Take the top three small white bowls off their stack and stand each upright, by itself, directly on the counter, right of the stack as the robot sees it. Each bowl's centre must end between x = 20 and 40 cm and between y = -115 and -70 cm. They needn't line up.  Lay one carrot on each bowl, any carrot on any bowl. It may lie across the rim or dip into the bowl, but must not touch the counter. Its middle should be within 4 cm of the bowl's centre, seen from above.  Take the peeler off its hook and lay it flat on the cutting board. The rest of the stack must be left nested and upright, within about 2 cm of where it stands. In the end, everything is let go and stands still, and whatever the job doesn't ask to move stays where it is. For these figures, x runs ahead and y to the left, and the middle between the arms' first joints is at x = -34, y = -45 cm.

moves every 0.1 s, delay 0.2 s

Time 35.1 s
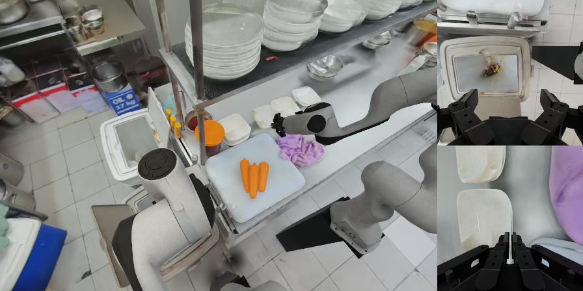C559 R573720410479580556531560426004e679606353 L470666284500600500556499417085e534579186

R492516507
R493511507
R493508506
R494507506
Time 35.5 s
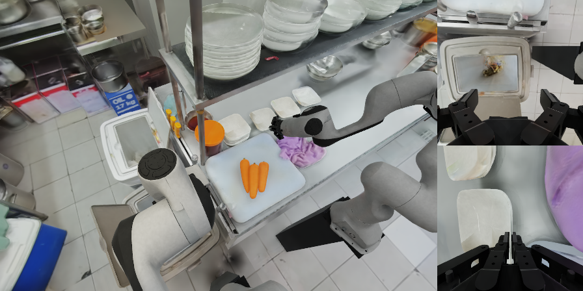C559 R572725411478580555531559426004e679611356 L470666284500600500556499417085e534579186

R494507506
R494507506
R494506505
R496505503
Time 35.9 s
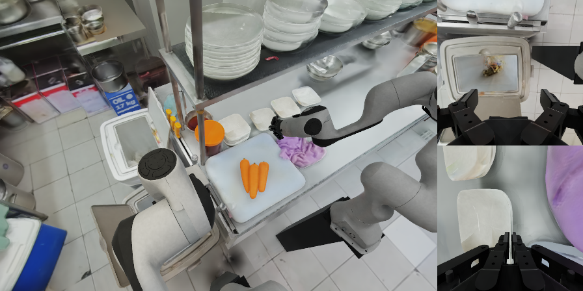C559 R572726411478580555530559426004e679612357 L470666284500600500556499417085e534579186

R498503502
hold
hold
R502500499
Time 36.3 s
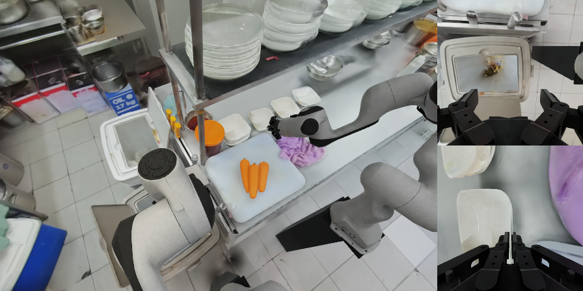C559 R570727412479580556530560425004e679614359 L470666284500600500556499417085e534579186

R502500498
R502500498
R502500498
R502500498
R502500498
R502500498
R502500498
R502500498500499500517
R502500498500499500517
R503493495500500500515
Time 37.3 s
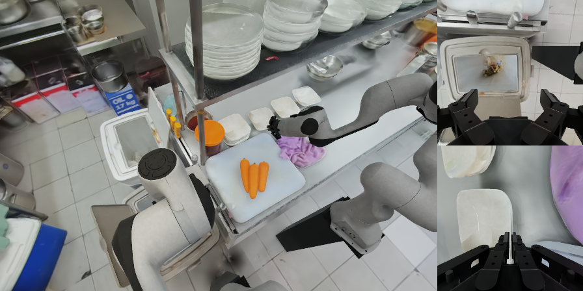C559 R570727413478580556530560425005e679615359 L470666284500600500556499417085e534579186

R504485492500500500507
R504471486499499500500
R505460481499498499500
R499459474496493496506
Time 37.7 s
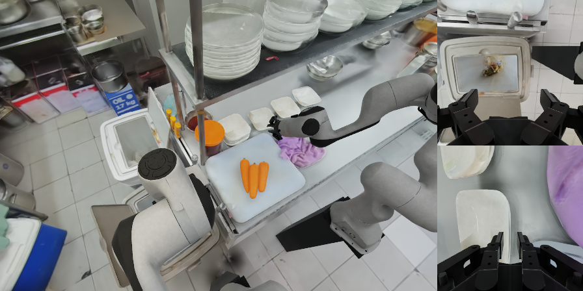C559 R571726411478580555530559425021e680614358 L470666284500600500556499417085e534579186

R493464469494489494506
R480469460490481490515
R470472454487476488511
R461473449484471485519
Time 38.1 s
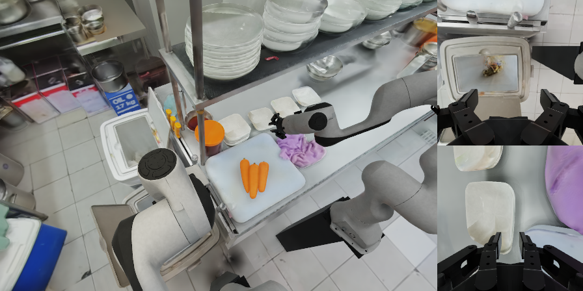C559 R569716404476584549537555425028e682607352 L470666284500600500556499417085e534579186

R456473446484468484511
R453477444485468481515
R453479444486468478506
R453483442488469475505
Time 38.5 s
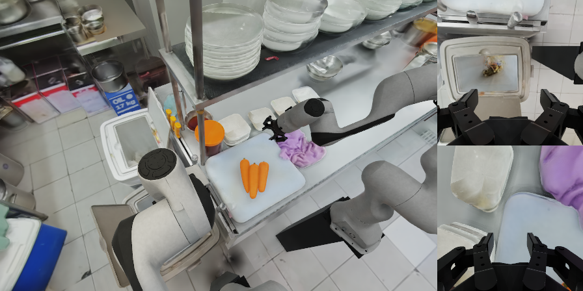C559 R559708388478594527565535433048e676601350 L470666284500600500556499417085e534579186

R452485441490470473500
R452488439492471471500
R452489439493472469500
R452490440494473469500
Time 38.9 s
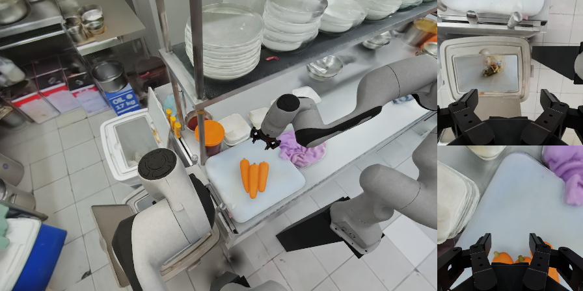C559 R548705369498599511589507456054e660600355 L470666284500600500556499417085e534579186

R453491443494473469500
R457490451495477472500
R461490457495480475500
R469491469495486481500
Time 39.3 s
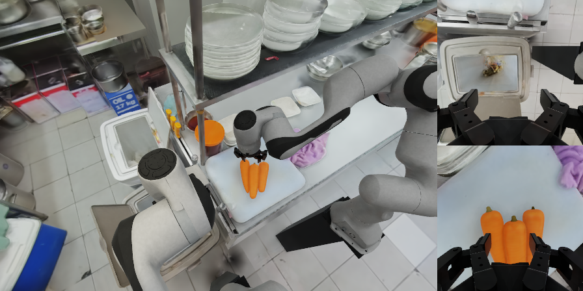C559 R536704349527596510595475484054e632601357 L470666284500600500556499417085e534579186

R476493477494490486500e450529498
R484496487493495491500e471526505
R490499494493499495500
R492502499494501498500
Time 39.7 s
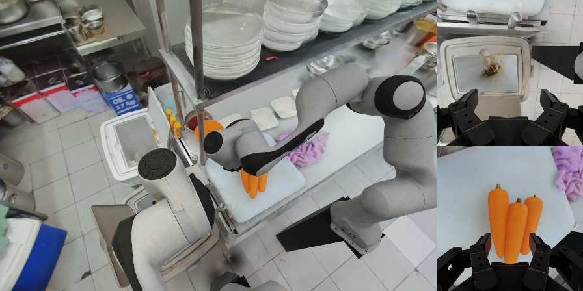C559 R528701338543589517590456500054e611604352 L470666284500600500556499417085e534579186

R493501499496501499500
R493500498497500500500
R493499498
R494498497
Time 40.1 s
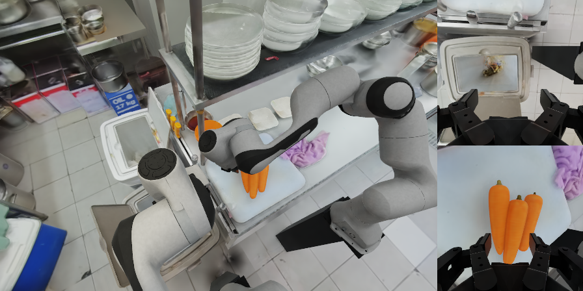C559 R528702338546588514589454502054e609608353 L470666284500600500556499417085e534579186

R495498497
R497498497
R498499498
hold
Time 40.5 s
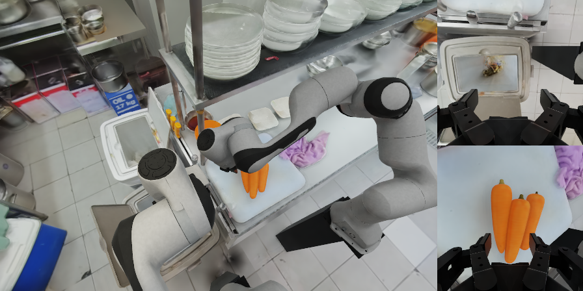C559 R526702338546588512589454503054e608609354 L470666284500600500556499417085e534579186

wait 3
R502507503
R502513505
R504527510
R505540514e500529519
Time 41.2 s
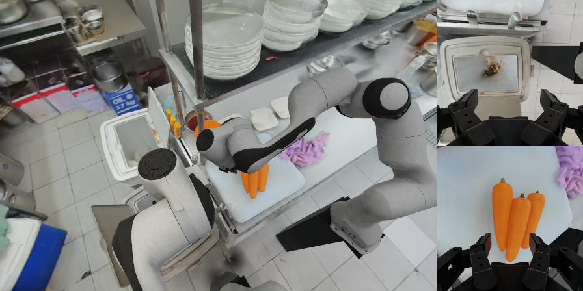C559 R526702337546588512589454503054e608610354 L470666284500600500556499417085e534579186

R507548512e501534522
R508551507
R510546501
R510539499
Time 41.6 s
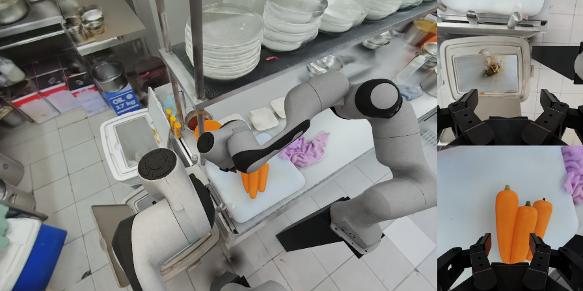C559 R527710342546588514588453504054e607615357 L470666284500600500556499417085e534579186

R507530498500502502500e507523515
R506523498501502503500e508521514
R504515498501502503500
R505508497500503502500
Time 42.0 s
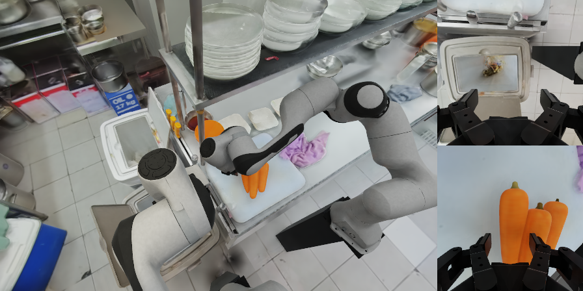C559 R529721343548587513587452505054e607623362 L470666284500600500556499417085e534579186

R505504497501502502500
R505504497
R505504497
R505504497
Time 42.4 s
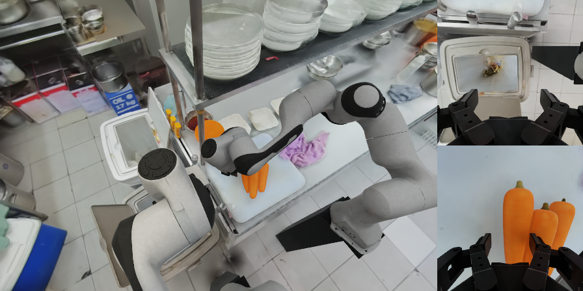C559 R529723343546588512588453504054e608627363 L470666284500600500556499417085e534579186

R506504497
R505504497
R505504497
R503505497
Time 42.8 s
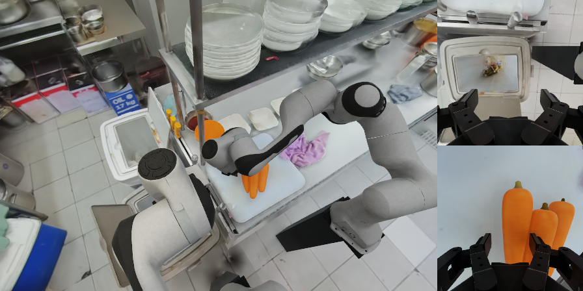C559 R529723343546588513589454503054e608627364 L470666284500600500556499417085e534579186

R502505497
R499504497
R497502499
R496500501
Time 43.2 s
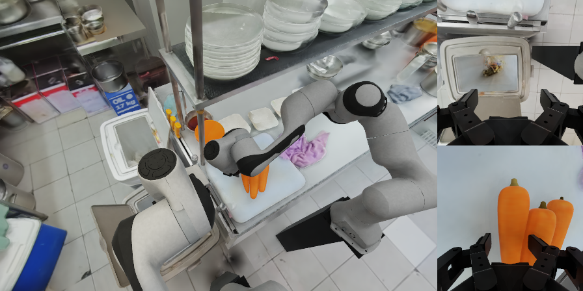C559 R531724342546588513588453502054e609627364 L470666284500600500556499417085e534579186

R496498503
R496498503
R496498504
R497497504
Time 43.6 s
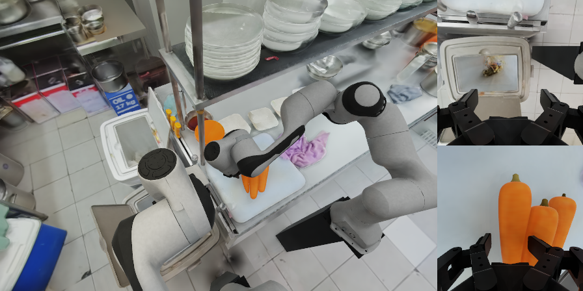C559 R531725341546588512589454503054e609627364 L470666284500600500556499417085e534579186

R498497504
R498497504
R499497504
R499498503
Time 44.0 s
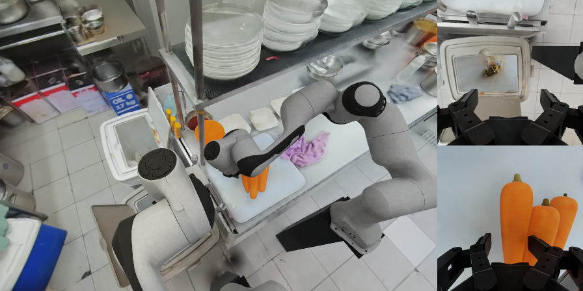C559 R530725341545588512589454503054e609627364 L470666284500600500556499417085e534579186

R500498502
R500498502
R501498502
R501499501
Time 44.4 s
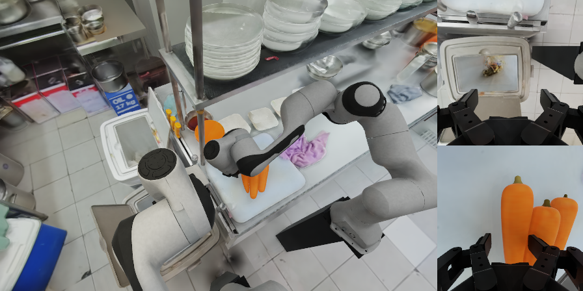C559 R530725342545589512589454502054e609627364 L470666284500600500556499417085e534579186

R502500501
R502500500
R502500499
R501499498
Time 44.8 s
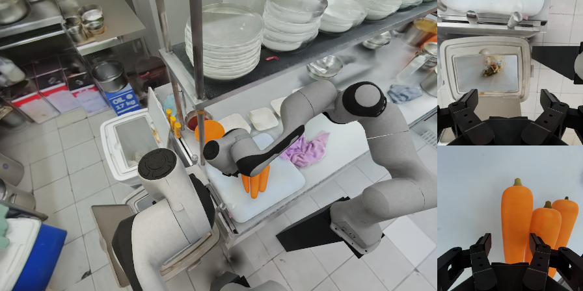C559 R530724342545588513589454502054e609627364 L470666284500600500556499417085e534579186

R500498498
R500498498
R500498498499501499460
R501498498499501499460
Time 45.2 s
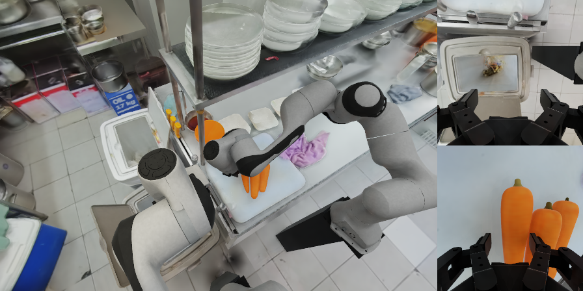C559 R530725343545588513589454502054e609627364 L470666284500600500556499417085e534579186

R500498499499501500460
R497501499499500501460e501508504
R496504498499500502466e501510505
R496504498499500502466
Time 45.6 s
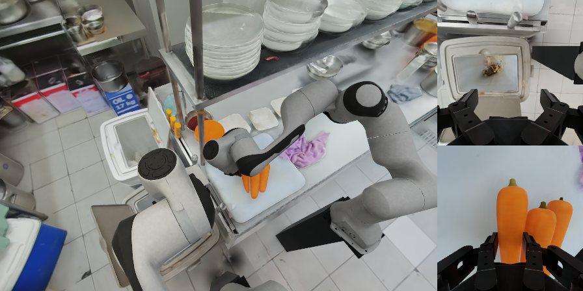C559 R531723342547587513588452502034e609626364 L470666284500600500556499417085e534579186

R496495498499500502466
R496487498
R498472500
R501460503499501502469e516497506
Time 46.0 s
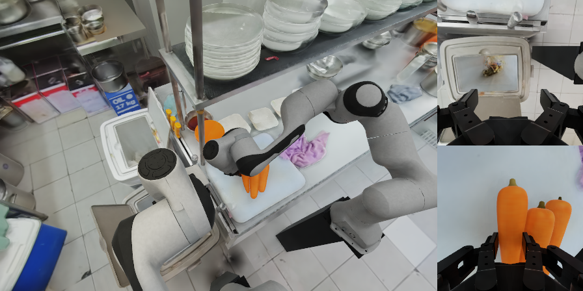C559 R531723342547588513588453502032e609626364 L470666284500600500556499417085e534579186

R508457513500502506469e531493511
R515459520499504509469
R526473533499506516490
R536484543500507521490
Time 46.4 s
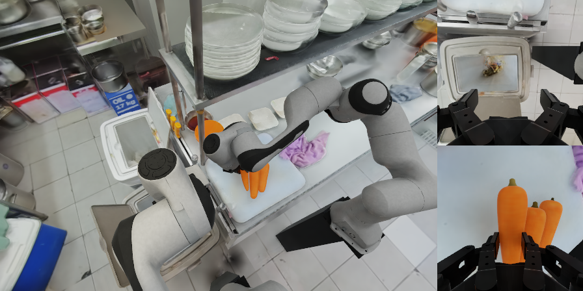C559 R528714343542590512590457502031e614624365 L470666284500600500556499417085e534579186

R544493555500509531490
R551497562500511537490
R554497565499511541490
R554496564498511542490
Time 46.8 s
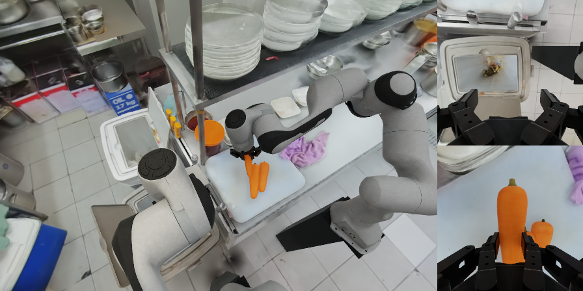C559 R535709359523597509597477494031e637624370 L470666284500600500556499417085e534579186

R547494562498511539490
R539492561498510536490
R528491563498509530490
R520493567499509524490e546535476
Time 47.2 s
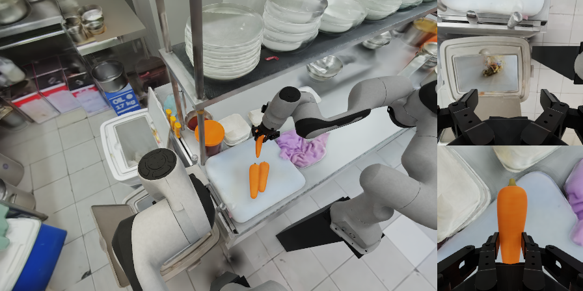C559 R552709384486599508597515481031e678632367 L470666284500600500556499417085e534579186

R514495568499508518490e522521488
R510495572499508513490
R507496565499506509490
R505496555499505507490
